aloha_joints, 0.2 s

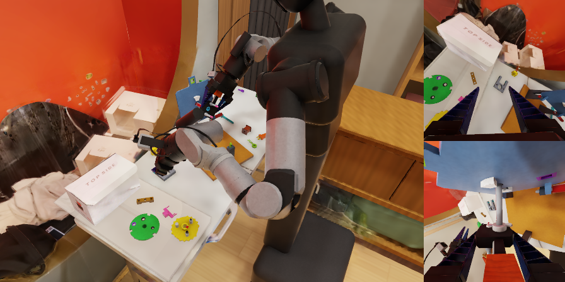R joints -42 -46 43 -124 -54 60 11, 347 27 220, 33 61 -72, -41 -60 -69, 70. L joints 19 49 11 -136 35 61 35, 359 349 202, 71 0 -71, 35 -86 36, 70. Camera -172 843 942, 38 -62 -68, -85 -53 0
[0.328, 0.855, 0.197, -2.381, 0.609, 1.064, 0.606, 0.68, -0.728, -0.795, 0.756, -2.157, -0.941, 1.045, 0.185, 0.68]

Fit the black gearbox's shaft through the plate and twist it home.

[0.328, 0.855, 0.197, -2.381, 0.609, 1.064, 0.606, 0.67, -0.747, -0.801, 0.747, -2.078, -0.995, 1.012, 0.119, 0.28]
